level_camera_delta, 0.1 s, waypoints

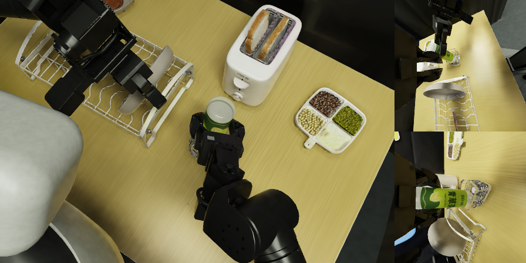R 44 764 303, 0 65 76, -97 -17 14, 61. L -83 682 308, 32 95 -5, -65 25 72, 14. Camera 945, 0 94 33, 100 0 0

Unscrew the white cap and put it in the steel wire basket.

R500507500500500500460 L500500500500500500499
